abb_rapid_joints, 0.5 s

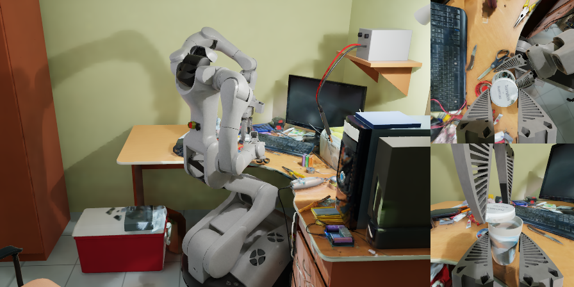R joints -110 -13 -22 -118 -8 -18 30, 150 121 56, 55 76 -35, 81 -59 0, 77. L joints -36 34 131 -115 -110 61 4, 139 138 133, 0 1 -100, -91 -41 0, 77. Base. Camera -1291 -1383 848, 58 74 -34, 78 -62 0
T_ROB_R: MoveAbsJ [-109.9,-13.2,-21.9,-118.3,-8.2,-17.6,30.2], vmax, fine, tool0;
T_ROB_R: g_MoveTo 76.7;
T_ROB_L: MoveAbsJ [-35.8,33.5,130.7,-115.0,-110.2,60.9,4.3], vmax, fine, tool0;
T_ROB_L: g_MoveTo 76.9;
Set_base [0.0,0.0,0.0];

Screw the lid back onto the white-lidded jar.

T_ROB_R: g_MoveTo 37.6;
T_ROB_L: MoveAbsJ [-36.4,29.7,132.1,-112.6,-111.2,58.8,2.8], vmax, fine, tool0;
T_ROB_L: g_MoveTo 35.9;
